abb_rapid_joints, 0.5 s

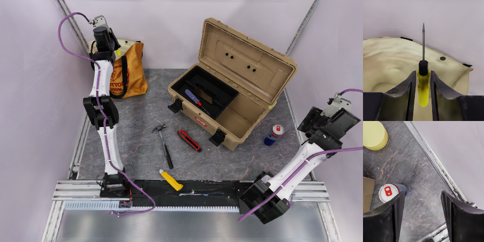R joints -51 52 60 -46 -14 -11, 199 -476 250, 69 -42 -59, -52 -85 -1, 56. L joints 7 139 141 -15 -5 -12, 687 395 267, 95 22 -24, 26 -95 17, 18. Camera -166 9 954, 49 3 -87, 1 -100 -3
T_ROB_R: MoveAbsJ [-50.5,51.8,59.8,-46.1,-14.5,-10.6], vmax, fine, tool0;
T_ROB_R: g_MoveTo 55.8;
T_ROB_L: MoveAbsJ [6.9,139.5,140.9,-15.2,-5.4,-11.6], vmax, fine, tool0;
T_ROB_L: g_MoveTo 17.8;

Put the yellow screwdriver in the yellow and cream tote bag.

T_ROB_R: g_MoveTo 56.7;
T_ROB_L: MoveAbsJ [7.0,142.0,139.8,-13.8,-5.2,-11.9], vmax, fine, tool0;
T_ROB_L: g_MoveTo 4.1;
